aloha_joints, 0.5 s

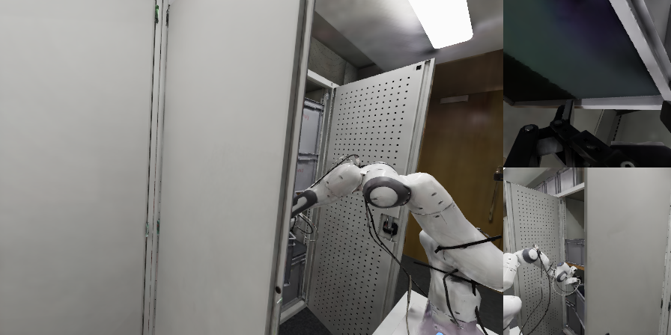R joints 49 39 -29 -103 31 178 -37, 754 260 399, 66 6 -74, -48 80 -36, 88. Camera -48 903 832, 80 -59 -9, -58 -81 9
[0.857, 0.688, -0.504, -1.801, 0.541, 3.112, -0.642, 1.00]

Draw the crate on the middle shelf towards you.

[0.754, 1.209, -0.562, -1.041, 0.581, 2.949, -0.227, 1.00]
